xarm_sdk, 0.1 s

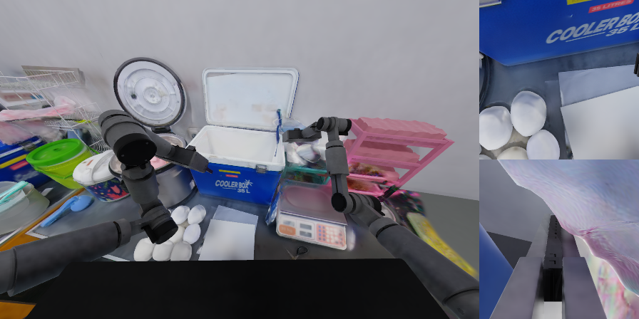R 820 -311 312, 71 1 -70, 2 -100 1, 0. L 524 152 381, 50 -21 -84, -39 -92 0, 92. Base. Camera 139 -2 746, 77 -1 -64, -1 -100 0
right.set_servo_cartesian([819.6, -310.5, 311.7, 179.5, -45.3, 1.3])
right.set_gripper_position(0)
left.set_servo_cartesian([524.3, 152.3, 380.5, 179.8, -33.1, -22.6])
left.set_gripper_position(847)
base.move(0.0, 0.0, 0.0)

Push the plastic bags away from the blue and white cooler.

right.set_servo_cartesian([821.0, -324.2, 311.9, 179.5, -45.6, 0.2])
left.set_servo_cartesian([524.5, 152.4, 380.8, 179.9, -33.1, -22.7])
left.set_gripper_position(850)
